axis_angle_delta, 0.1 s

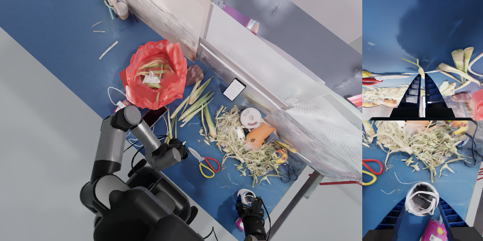R 304 -310 63, 48 25 -84, 46 -89 0, 71. L 302 124 17, 40 -3 -92, 9 100 0, 8. Camera 261 118 1230, 11 8 -99, 65 -76 1

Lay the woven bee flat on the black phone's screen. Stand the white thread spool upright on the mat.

right position: 0.0 0.1 0.0; gripper: 6.2
left position: 0.0 0.0 0.0; rotation: 0.22 0.83 -0.51 0.1; gripper: 0.7
